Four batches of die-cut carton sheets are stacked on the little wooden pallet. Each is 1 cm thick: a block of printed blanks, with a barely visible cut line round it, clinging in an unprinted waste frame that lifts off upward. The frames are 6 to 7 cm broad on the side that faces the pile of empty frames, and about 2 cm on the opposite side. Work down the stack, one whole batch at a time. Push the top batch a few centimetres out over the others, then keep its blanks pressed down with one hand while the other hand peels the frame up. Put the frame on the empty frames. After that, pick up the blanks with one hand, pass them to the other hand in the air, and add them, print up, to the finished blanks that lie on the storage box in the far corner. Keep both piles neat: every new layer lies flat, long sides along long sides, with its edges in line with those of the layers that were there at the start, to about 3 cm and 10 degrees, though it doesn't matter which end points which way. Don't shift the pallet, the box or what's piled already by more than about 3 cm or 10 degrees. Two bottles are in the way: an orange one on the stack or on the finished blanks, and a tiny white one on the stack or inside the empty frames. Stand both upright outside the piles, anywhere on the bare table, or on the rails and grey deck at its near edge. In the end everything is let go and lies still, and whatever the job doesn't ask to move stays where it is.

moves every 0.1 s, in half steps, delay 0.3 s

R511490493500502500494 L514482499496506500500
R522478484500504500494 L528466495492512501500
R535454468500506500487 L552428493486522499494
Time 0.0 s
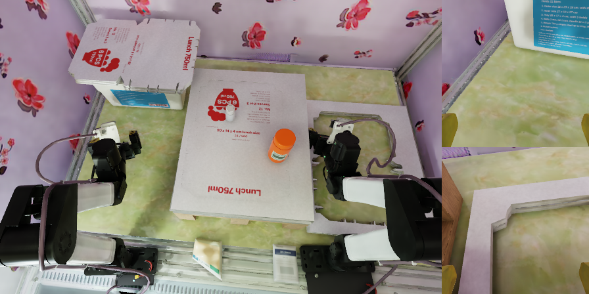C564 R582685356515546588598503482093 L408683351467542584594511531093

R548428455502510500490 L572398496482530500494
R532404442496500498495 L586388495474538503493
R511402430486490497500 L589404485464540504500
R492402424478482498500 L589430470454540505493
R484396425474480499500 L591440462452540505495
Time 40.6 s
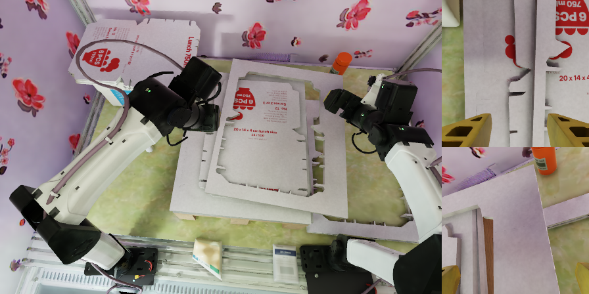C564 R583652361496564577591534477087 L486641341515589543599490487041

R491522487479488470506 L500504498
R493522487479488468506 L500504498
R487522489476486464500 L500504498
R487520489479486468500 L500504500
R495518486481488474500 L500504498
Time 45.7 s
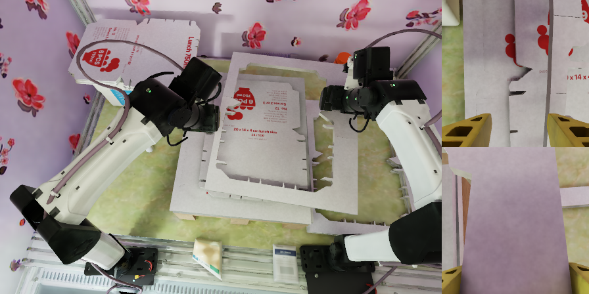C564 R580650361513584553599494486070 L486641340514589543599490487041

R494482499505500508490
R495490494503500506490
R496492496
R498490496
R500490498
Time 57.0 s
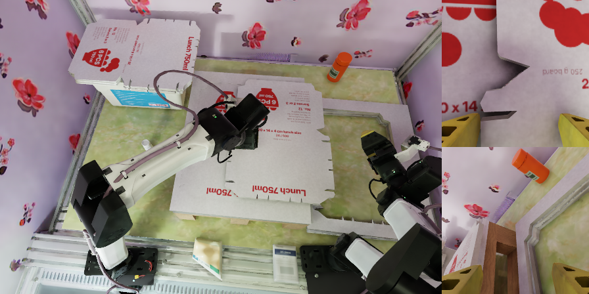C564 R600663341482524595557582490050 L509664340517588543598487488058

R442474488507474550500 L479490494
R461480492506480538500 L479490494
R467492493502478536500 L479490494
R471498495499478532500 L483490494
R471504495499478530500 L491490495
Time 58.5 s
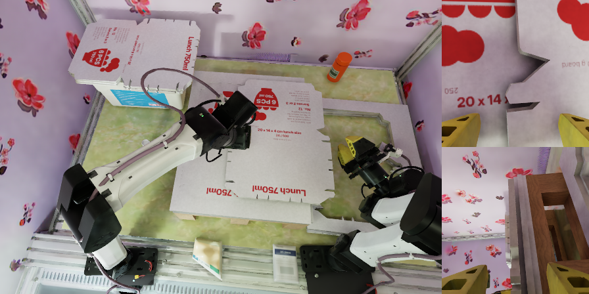C564 R584665338450502587499600496043 L505663340518589542598487485058

R502500504
R504500504
R504500504
hold
hold
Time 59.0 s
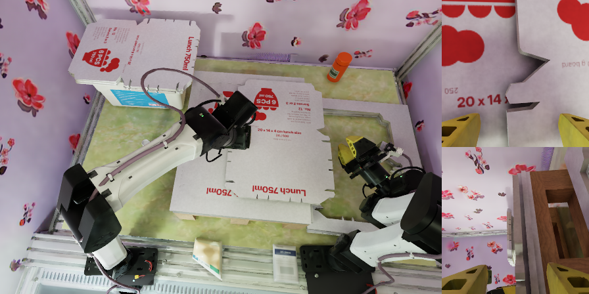C564 R584664338448501585499600498043 L505663340518589542598487485058

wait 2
R488502499498496500500 L490470503509498491500
R474502499498490500500 L478442502516496484500
R464502498498486500500 L470422505524494477500
R451502497498480500500 L467420512516490464500
R445502496498476500500 L467434514506488457500
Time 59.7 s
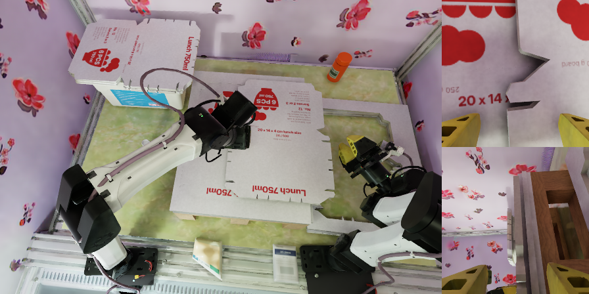C564 R584664338448501585499600498043 L503662339519589542598486485058

R441502494500474500500 L461458510493486450500
R443502494498472500500 L458470504486488447500
R449502495498480500500 L459470496486490441500
R456500499500488500500 L463462496488492439500
R466504498498494502500 L463454496491496435500
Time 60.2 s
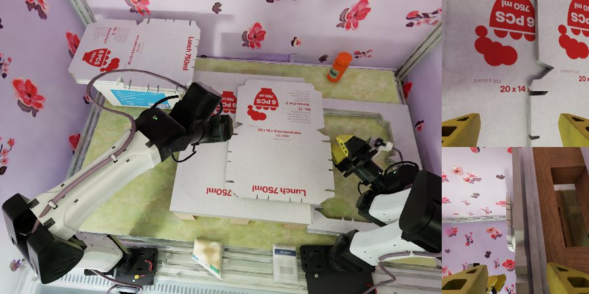C564 R576664338437501578499600498043 L491648339531582548595468493058

R474504499 L466452498495498434500
R486504499498504500460 L461452496497500434500
R492504501498506500460 L461448494501504434500
R498506500496506500480 L461442496505506433500
R498502500498506502492 L461440496509508433500
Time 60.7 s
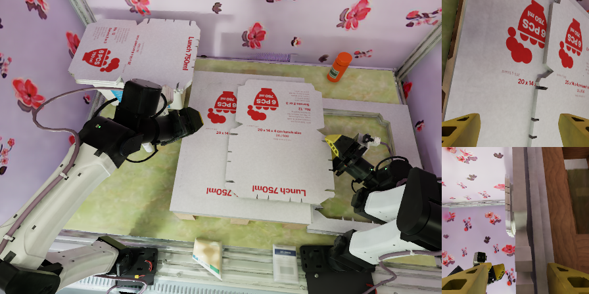C564 R568663338429501571499600498032 L475643337551573546579439508058

R498500500498506502492 L481444496513514432500
R498500500498506502492 L500448498515518434500
R498490500498506502492 L520452500515524434500
R500480500 L526450503517526436500
R502452500498504504492 L531448505518532438500
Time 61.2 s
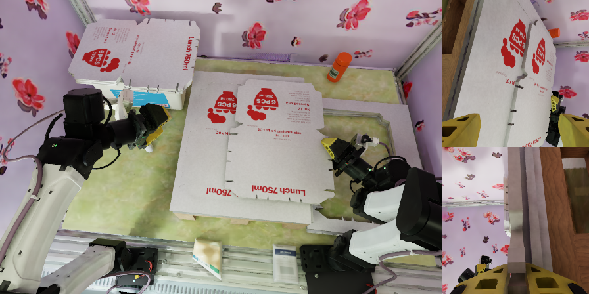C564 R567664338430501571500600498008 L462637336571550549551415513058

R502426502 L533446505516536442500
R502406504501502506492 L531450507515538452500
R505394506501500508492 L527462505510540461500
R505386510501498508492 L524468499511538469500
R499382514501498508492 L516476496510530479500
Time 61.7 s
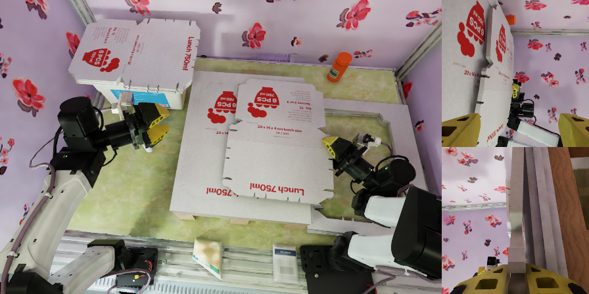C564 R567659337432502573500600497008 L465633337589520542518402508058

R494378515501498508492 L509486493509520487500
R490378517503498508492 L505490491509514493500
R471394529503488506492 L504500496506508497500
R452408539504478502492 L502510498502506500500
R457426535506478499492 L502514502
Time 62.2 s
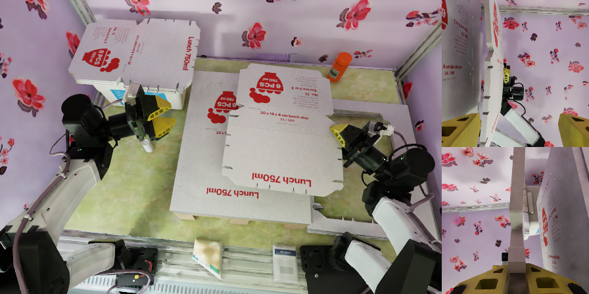C564 R566644338432501573497600496008 L468628338596503528502400504058

R452440541508478499492 L502514502
R449446546512478497492 L500512502
R447442548515478494492 L500504500
R444434544521476494492
R452428537523478493492
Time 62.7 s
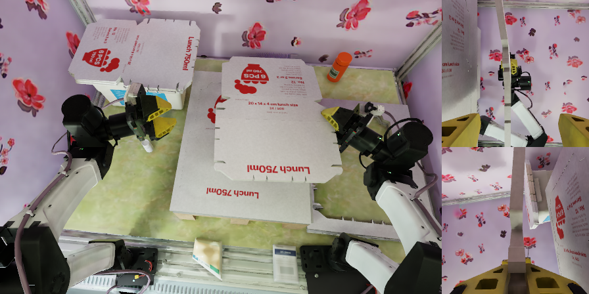C564 R557637345423503564495599489008 L468628337597503525502400503058

R457428535526480495492
R467432528524482497492
R472434521524484497492
R476434517524486497492
R475430515524486497492
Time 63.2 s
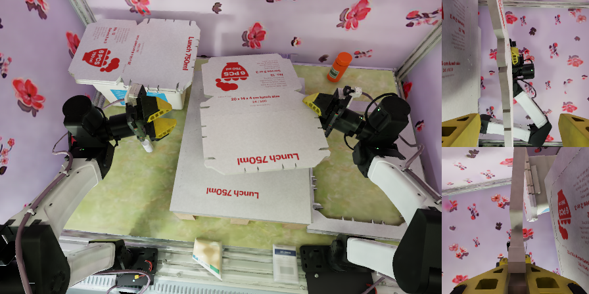C564 R547637353416506554498599486008 L469629337597502525502400503058

R477430512526486499492
R479432512524486499492
R485434508524488499492
R483432508524486499492
R483430508526486499492
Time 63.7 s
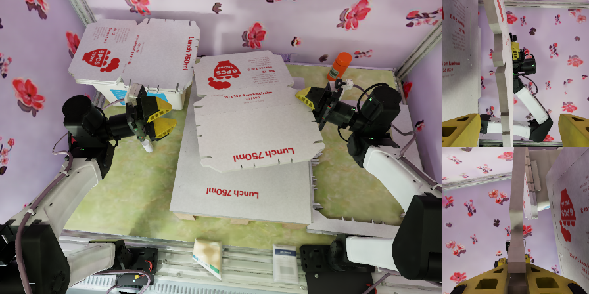C564 R543637357414507550499599486008 L469629337597502525502400503058

R483430506526486499492
R486434501524488501492
R490434497524488501492
R492434497524490501492
R494434497524490501492
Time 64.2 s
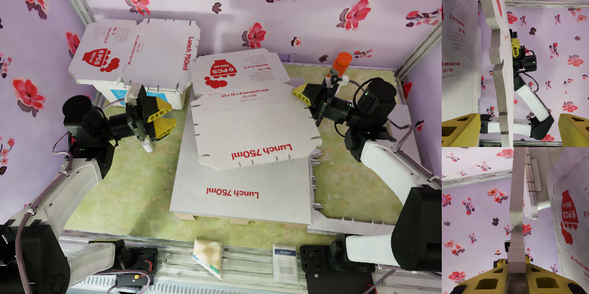C564 R541637359413507548500599486008 L469629337597502525502400503058

R494432497524490501492
R494436497522490502492
R493450493518490502492
R495468490512492501492
R497486492506496501492
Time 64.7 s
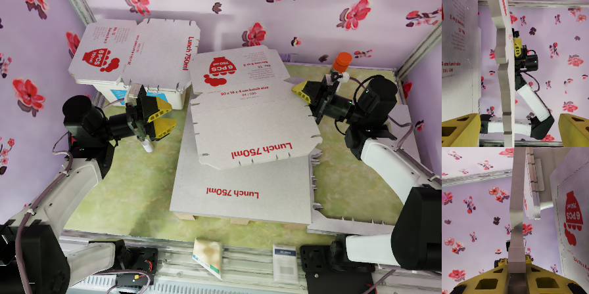C564 R540634360412506548501599490008 L469629337597502525502400502058

R500494498
R502496502
R504500504
R505502506
R502502504
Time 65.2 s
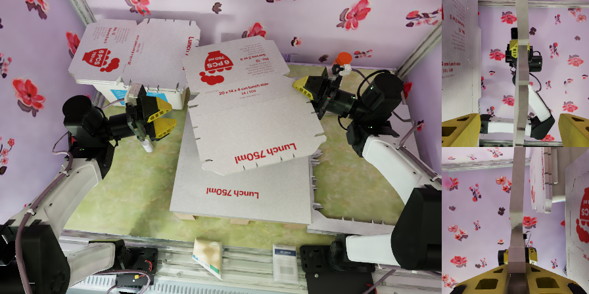C564 R539628358410501543500600497008 L469629337597502525502400502058

R502502504
R502502504
R502502504
R502502502
hold
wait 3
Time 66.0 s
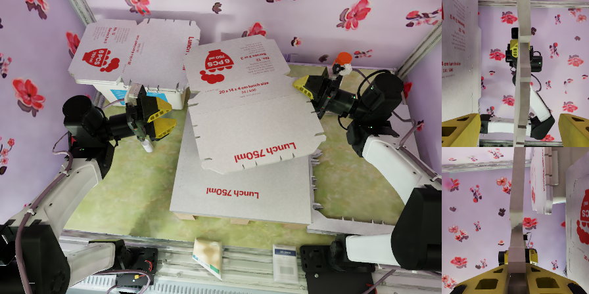C564 R539628359410501544500600497008 L469629337597502525502400503058

hold
R500502496
R500502496 L519498506
L539496512500502500500
L556496516
L567500521498504498500
L565506525
L563504527
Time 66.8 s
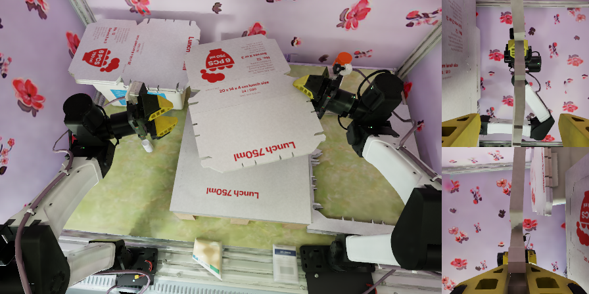C564 R539628359410501545500600497008 L471627338597502524502400501058

L555498524500498500500
R500504500 L545496521
R500504500 L528500517500496500460
R500504500 L517508510498496500460
L511512507496498500461
